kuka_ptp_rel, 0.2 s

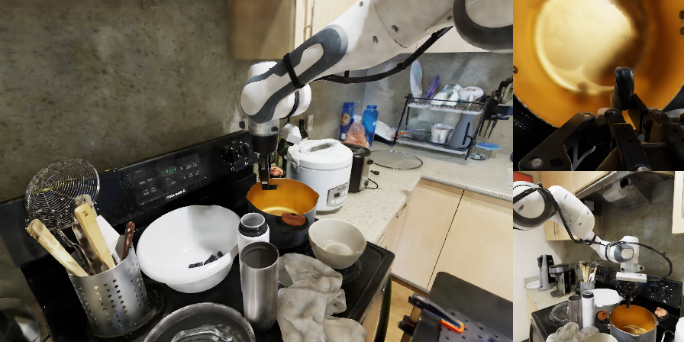R joints -8 26 3 -98 0 121 -46, 655 -68 176, -1 -2 -100, -62 79 -1, 11. Camera 205 443 542, 62 -66 -42, -73 -68 -2

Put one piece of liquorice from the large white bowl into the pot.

PTP_REL {A1 -0.84, A2 1.90, A3 -0.20, A4 -0.70, A5 0.07, A6 2.41, A7 -1.17}
GRIP(0.0)
